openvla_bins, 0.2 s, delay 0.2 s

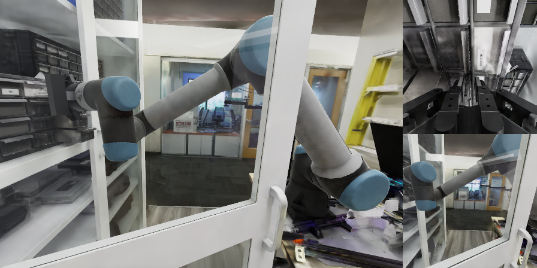R -424 -105 499, -89 -5 46, -3 -99 -16, 16. Camera 166, 5 -98 -20

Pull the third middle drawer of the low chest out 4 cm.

128 129 128 128 128 128 48
